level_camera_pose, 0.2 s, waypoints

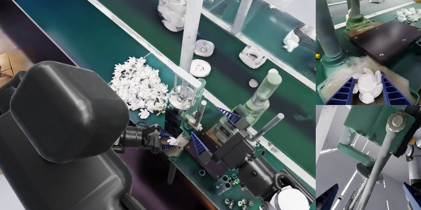R 143 662 295, -55 11 83, -70 49 -53, 103. L 73 1020 365, 96 28 3, 3 0 -100, 43. Camera 1062, 0 88 47, 100 0 0
R536665324445511583430549447103 L518755341596528503503500400043

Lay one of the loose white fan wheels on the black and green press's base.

R533663326439507579427532440103 L518755341596528503503500400040
